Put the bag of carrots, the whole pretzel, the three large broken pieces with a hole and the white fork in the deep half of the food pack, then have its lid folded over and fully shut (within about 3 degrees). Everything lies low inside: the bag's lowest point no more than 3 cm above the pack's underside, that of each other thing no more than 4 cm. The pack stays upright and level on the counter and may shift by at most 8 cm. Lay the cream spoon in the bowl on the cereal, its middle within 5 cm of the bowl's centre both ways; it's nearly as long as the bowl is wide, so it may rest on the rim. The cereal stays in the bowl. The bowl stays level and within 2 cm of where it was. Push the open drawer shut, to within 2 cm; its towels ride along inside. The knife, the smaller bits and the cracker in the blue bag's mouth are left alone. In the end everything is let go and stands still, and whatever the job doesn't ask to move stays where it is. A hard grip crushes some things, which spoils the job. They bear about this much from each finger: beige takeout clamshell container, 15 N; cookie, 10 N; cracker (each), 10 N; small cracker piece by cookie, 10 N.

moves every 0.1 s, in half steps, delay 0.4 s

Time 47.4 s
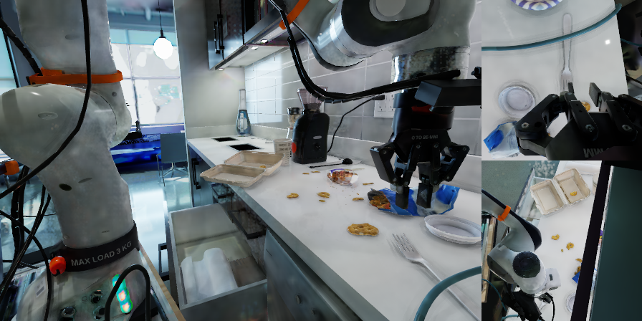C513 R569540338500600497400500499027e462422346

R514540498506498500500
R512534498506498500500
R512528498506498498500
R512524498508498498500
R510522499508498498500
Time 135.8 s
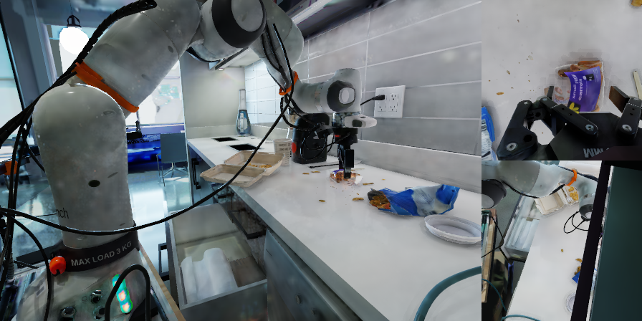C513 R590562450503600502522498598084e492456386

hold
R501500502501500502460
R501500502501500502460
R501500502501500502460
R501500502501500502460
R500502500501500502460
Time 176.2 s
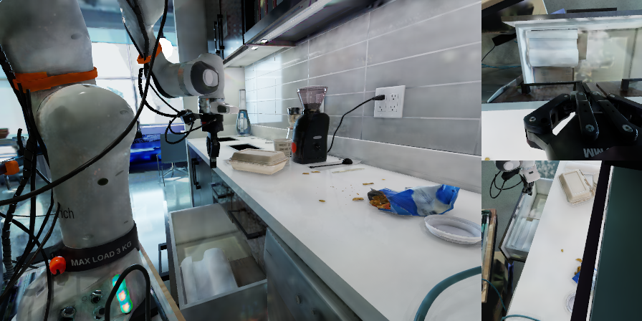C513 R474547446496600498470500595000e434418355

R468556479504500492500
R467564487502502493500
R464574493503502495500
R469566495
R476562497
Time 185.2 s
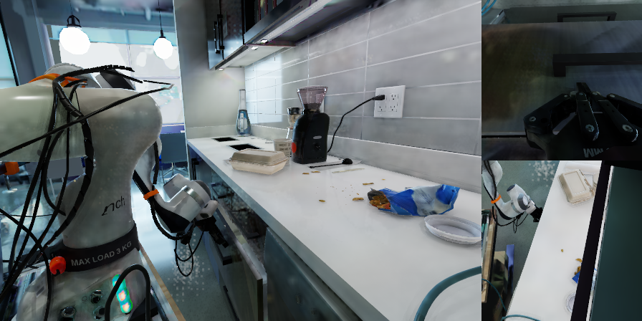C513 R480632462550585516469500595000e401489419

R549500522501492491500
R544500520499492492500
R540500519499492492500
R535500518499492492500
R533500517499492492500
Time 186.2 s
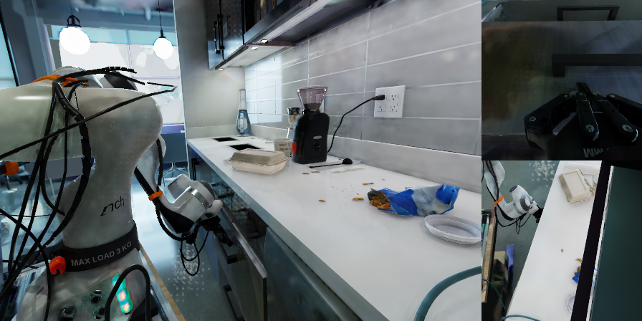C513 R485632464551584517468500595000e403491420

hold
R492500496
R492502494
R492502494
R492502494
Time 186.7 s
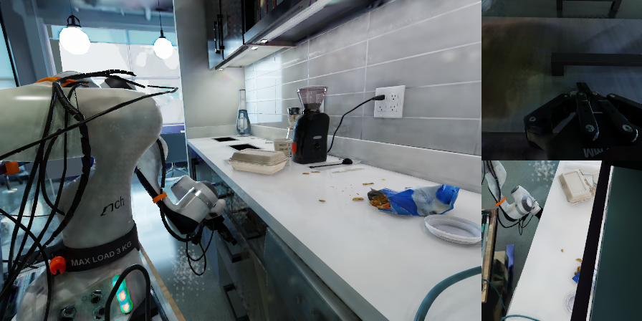C513 R489632466553583519466500594000e403494421

R492502494
R492502494
R492502494
R492502494
R492500494
R494498495
R496498495
R481486487499502504500
R465474475498502507500
R451462471497500511540
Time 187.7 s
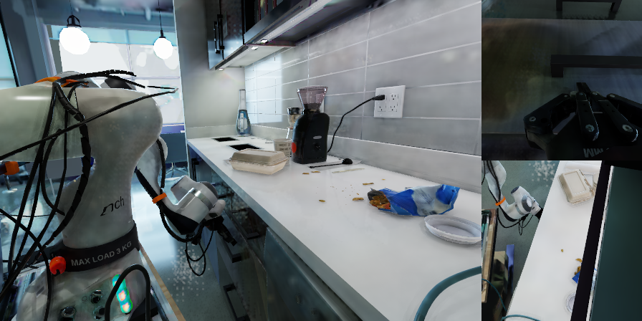C513 R488632466552583519465500594000e403494421

R444454468495500512540
R439452467494500514540
R440452464494500514540
R442452464492500515540
R444452463492500515540
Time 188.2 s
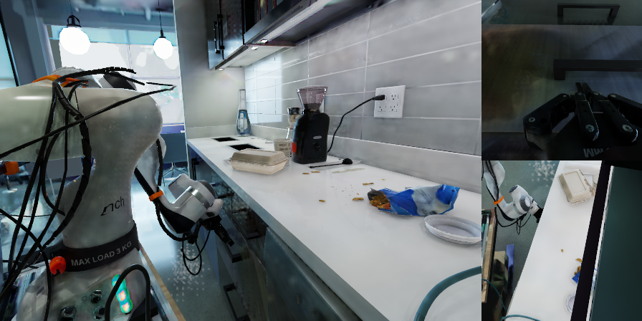C513 R485630463550585518466500594007e403490420

R459462471493500511540
R475474481496500508535
R489484487497500503525
R498492492496500501517
R500496494496500501507
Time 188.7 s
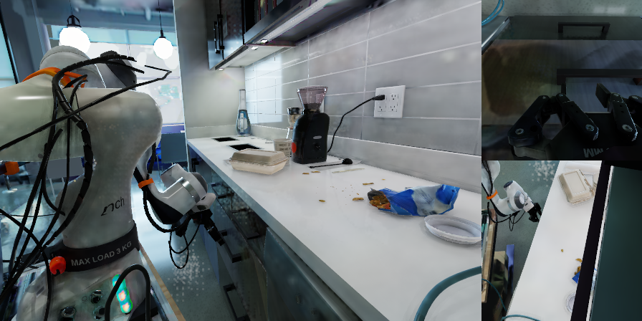C513 R475624459543589516466500594053e403477418

R501498497
hold
R503496501
R503498501
hold
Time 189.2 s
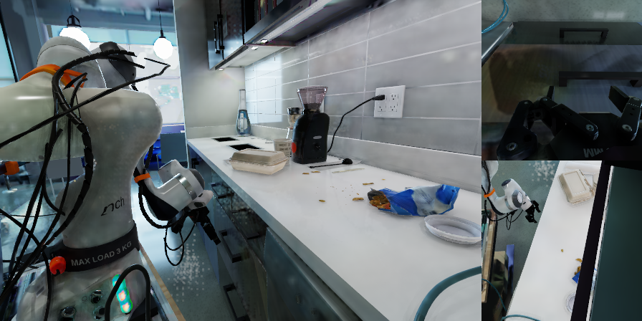C513 R472621457541590515466500594083e404472416

hold
hold
hold
hold
hold
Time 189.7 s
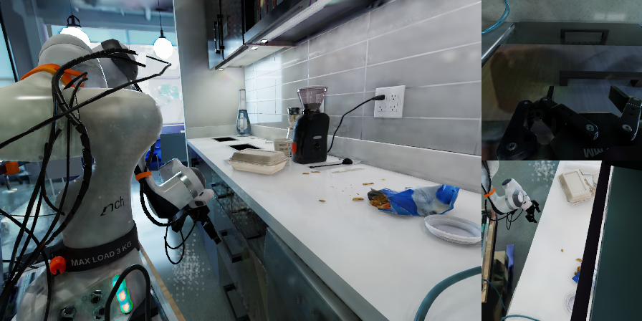C513 R472621457541590514466501594083e406471416

hold
hold
hold
hold
hold
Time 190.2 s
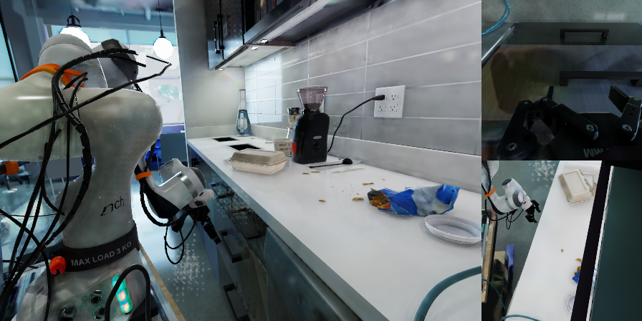C513 R472621456541590514466501594083e406471416

hold
hold
hold
hold
hold
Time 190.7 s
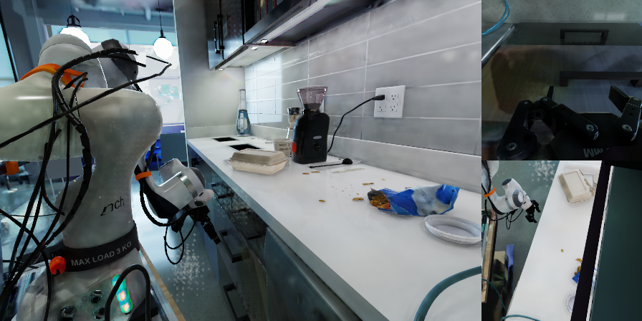C513 R472621456541590514466501594083e406471416

done
